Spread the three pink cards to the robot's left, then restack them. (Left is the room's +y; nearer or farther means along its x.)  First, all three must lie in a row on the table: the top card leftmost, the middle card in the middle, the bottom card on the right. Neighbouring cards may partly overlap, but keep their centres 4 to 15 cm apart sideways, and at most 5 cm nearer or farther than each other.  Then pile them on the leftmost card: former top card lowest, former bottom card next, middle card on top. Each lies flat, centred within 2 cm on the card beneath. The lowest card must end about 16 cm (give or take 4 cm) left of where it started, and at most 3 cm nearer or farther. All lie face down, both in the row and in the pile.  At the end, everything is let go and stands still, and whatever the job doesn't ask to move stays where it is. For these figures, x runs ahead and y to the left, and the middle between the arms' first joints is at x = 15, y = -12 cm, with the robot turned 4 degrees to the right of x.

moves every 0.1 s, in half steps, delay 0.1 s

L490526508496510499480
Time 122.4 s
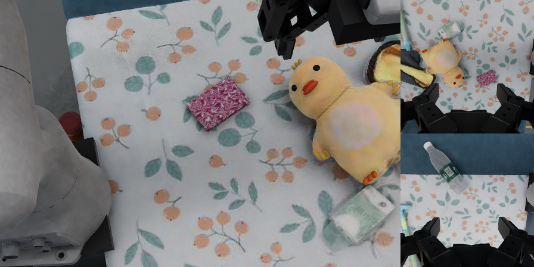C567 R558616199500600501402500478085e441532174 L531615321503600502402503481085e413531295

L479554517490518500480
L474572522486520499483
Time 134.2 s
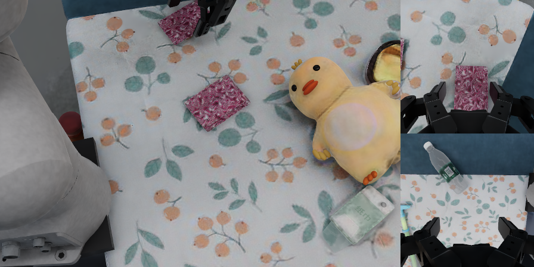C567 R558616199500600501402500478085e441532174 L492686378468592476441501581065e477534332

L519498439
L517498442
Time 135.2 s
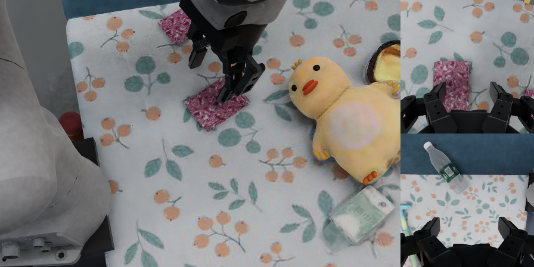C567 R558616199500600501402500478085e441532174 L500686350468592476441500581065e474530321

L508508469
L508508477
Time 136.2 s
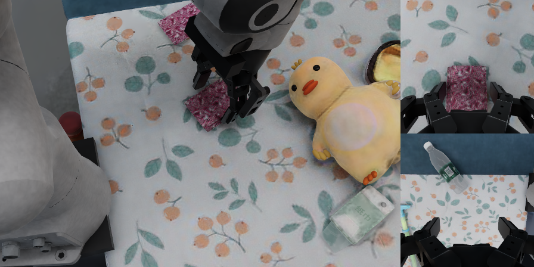C567 R558616199500600501402500478085e441532174 L502690343468592476441500581065e477531321

hold
hold
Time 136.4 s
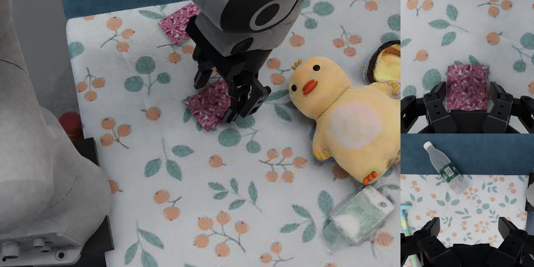C567 R558616199500600501402500478085e441532174 L502690343468592476441500581065e477531321

L497500505
L492498508500498498500
L491498512
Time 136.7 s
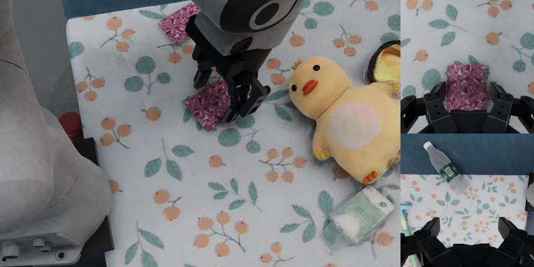C567 R558616199500600501402500478085e441532174 L502690343468592476441500581065e477531321

L491500510
L494500507
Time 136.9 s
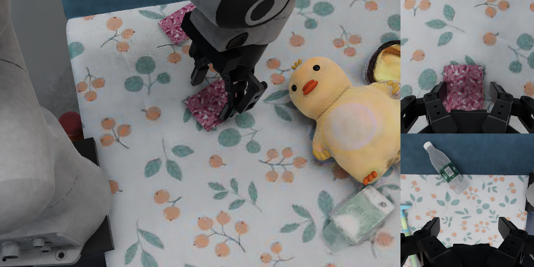C567 R558616199500600501402500478085e441532174 L501689345469592476440501580065e476530321

L497502505
L497500503502500500475
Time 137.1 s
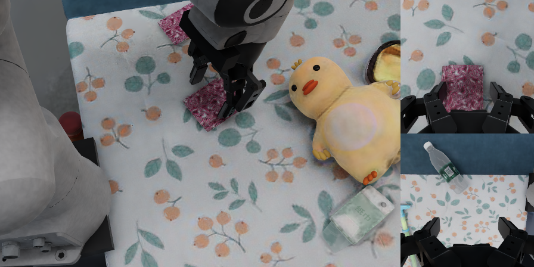C567 R558616199500600501402500478085e441532174 L501689345469592476440501580065e476530321

L499500504502500500475
L500500502502500500478
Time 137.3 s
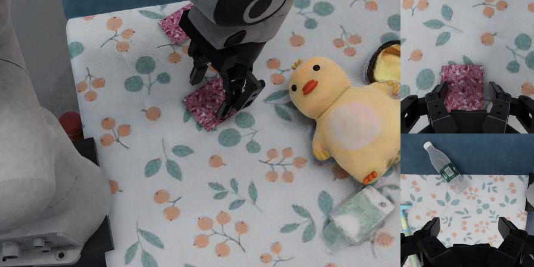C567 R558616199500600501402500478085e441532174 L501689345469592476440501580057e476530321

L500500502500500500487
L498502501500500500488
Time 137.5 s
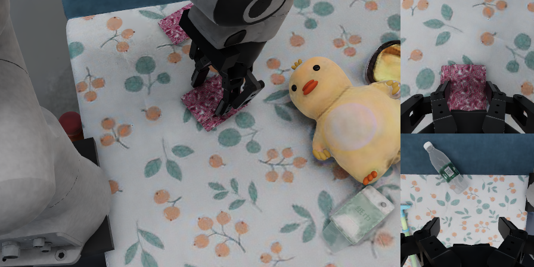C567 R558616199500600501402500478085e441532174 L501689345469592476440501580052e476530321

L498502501500500500488
L500502500500500500488
L500494502
L499488504
L492488531
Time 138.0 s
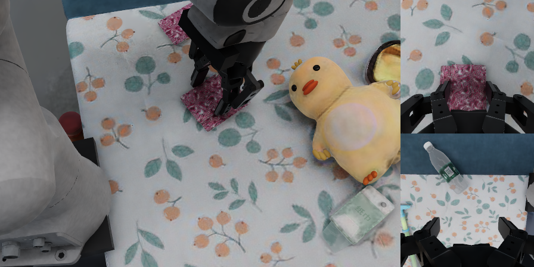C567 R558616199500600501402500478085e441532174 L500689346469592476440501580052e476530321

L488490548
L486496554500502502490
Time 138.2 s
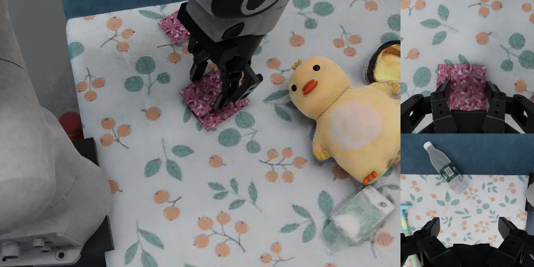C567 R558616199500600501402500478085e441532174 L500688349469592476440501580052e475530322

L495498528
L499502518
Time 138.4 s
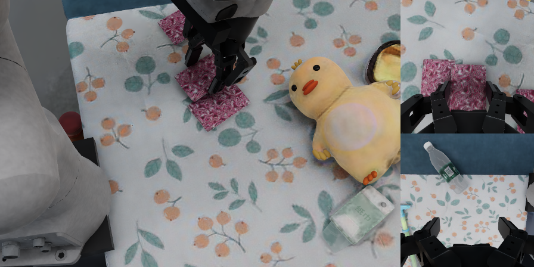C567 R558616199500600501402500478085e441532174 L498688354469592477441500580052e475531323

L497502520
L494502525
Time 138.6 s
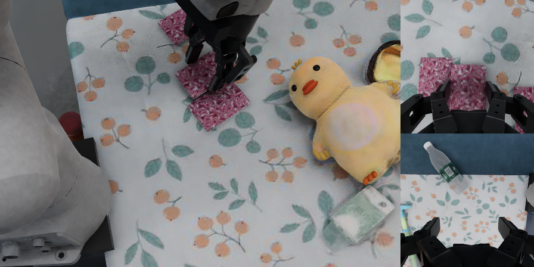C567 R558616199500600501402500478085e441532174 L498688356468592477441500581052e476531324

L497500520
L499500514
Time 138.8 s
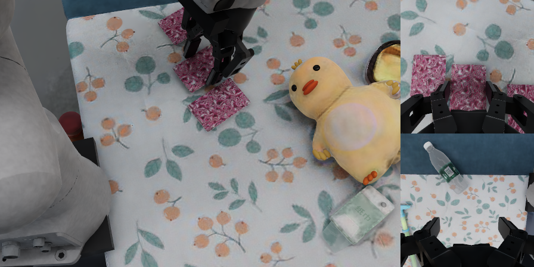C567 R558616199500600501402500478085e441532174 L497688359468592477441500581052e476532325

L499500514
L496500516
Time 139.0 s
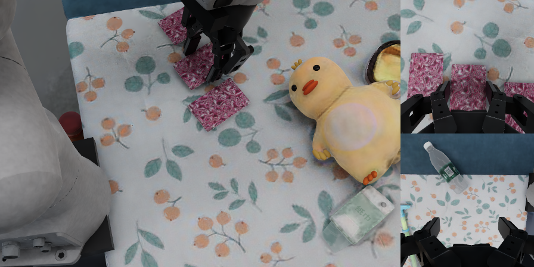C567 R558616199500600501402500478085e441532174 L497689360468592477441500581052e477532326

L497500512
L499502504
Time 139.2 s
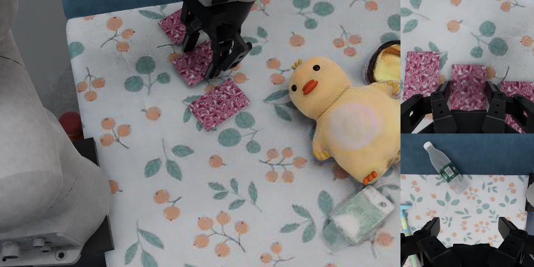C567 R558616199500600501402500478085e441532174 L497689361468592477441500581052e477532326

L502504500
L502502500500502500514
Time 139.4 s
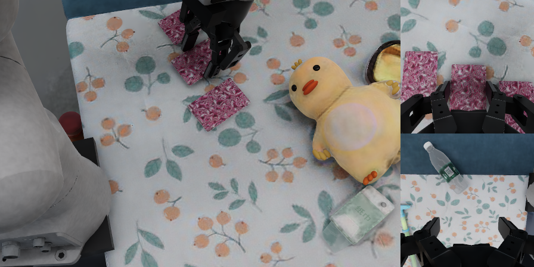C567 R558616199500600501402500478085e441532174 L496689362468592477441500581052e477532327

L504500501500502500513
L502498499500500500513
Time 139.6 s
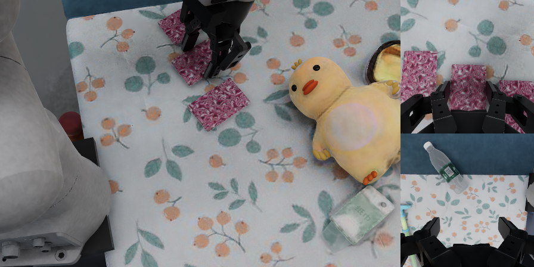C567 R558616199500600501402500478085e441532174 L496689362468592477441500581056e478533327

L502498499500500500505
hold
